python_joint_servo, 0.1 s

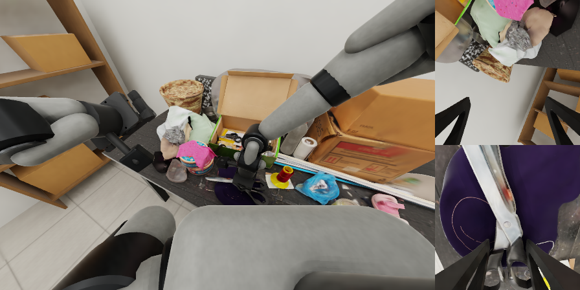R joints -111 14 -120 -111 112 33 8, 290 -35 56, 0 0 -100, 90 -44 0, 44. L joints 51 61 125 -146 20 -40 -78, 324 267 323, 79 0 -61, -35 82 -45, 89. Torso joints 519. Base. Camera 63 60 508, 70 1 -71, 0 -100 -1
right.servo_j([-1.944, 0.236, -2.098, -1.941, 1.961, 0.576, 0.138])
right.gripper.move(0.044)
left.servo_j([0.884, 1.067, 2.188, -2.556, 0.356, -0.690, -1.366])
left.gripper.move(0.089)
torso.move(0.519)
base.move(0.000, 0.000, 0.000)

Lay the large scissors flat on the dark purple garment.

right.servo_j([-1.945, 0.236, -2.098, -1.940, 1.961, 0.576, 0.138])
right.gripper.move(0.060)
base.move(0.000, 0.000, -0.001)
